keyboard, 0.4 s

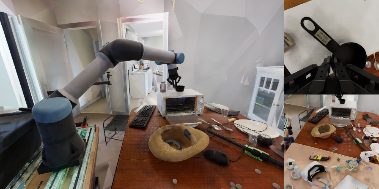R 281 219 992, 18 98 -4, 93 -18 -31, 6. Camera 492, -1 27 96, 100 5 0

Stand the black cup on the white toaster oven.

> f7 x6
